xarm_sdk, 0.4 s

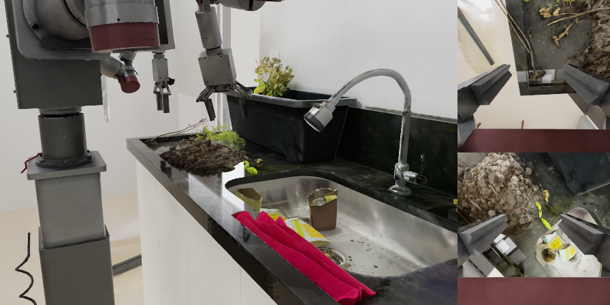R 386 -4 154, 32 25 -91, 76 -64 10, 82. L 322 453 120, 3 -3 -100, -3 -100 3, 82. Camera -83 -1011 326, 41 88 -24, 91 -42 0
right.set_servo_cartesian([385.8, -3.7, 153.5, 174.0, -23.1, 52.5])
right.set_gripper_position(844)
left.set_servo_cartesian([321.9, 452.8, 119.9, 178.1, -1.6, -1.8])
left.set_gripper_position(846)

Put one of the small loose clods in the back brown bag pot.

right.set_servo_cartesian([389.5, 13.6, 119.7, 174.4, -15.8, 62.4])
left.set_servo_cartesian([321.8, 452.8, 119.9, 178.1, -1.7, -1.8])
